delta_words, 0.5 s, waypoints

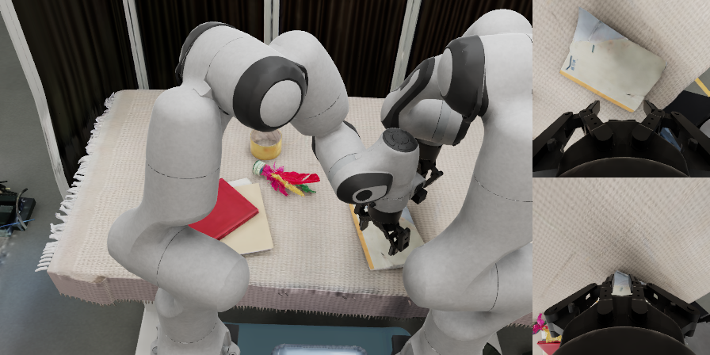R 367 1030 945, -12 99 -10, 63 -1 -78, 30. L 264 1042 779, 3 100 3, 63 1 -78, 85. Camera 1098, 0 73 68, 100 0 0

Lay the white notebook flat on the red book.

R right 0 tipaway 0 open 1 L left 5 down 3 near 1 tipaway 0
